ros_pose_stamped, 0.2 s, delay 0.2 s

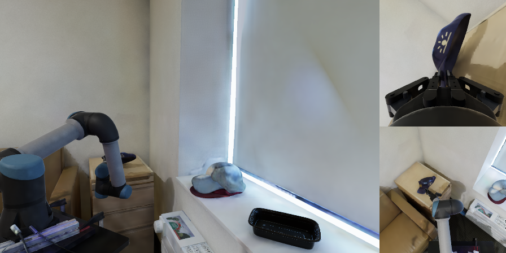R 690 345 54, 78 61 -12, 25 -48 -84, 12. Camera -382 -807 506, 88 45 -13, 46 -89 2
pose: {position: {x: 0.6897, y: 0.3451, z: 0.0544}, orientation: {x: -0.736, y: 0.130, z: -0.443, w: 0.494}}
gripper: {position: 0.0118}

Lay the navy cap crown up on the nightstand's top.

pose: {position: {x: 0.6891, y: 0.3459, z: 0.0524}, orientation: {x: -0.737, y: 0.130, z: -0.442, w: 0.494}}
gripper: {position: 0.0054}
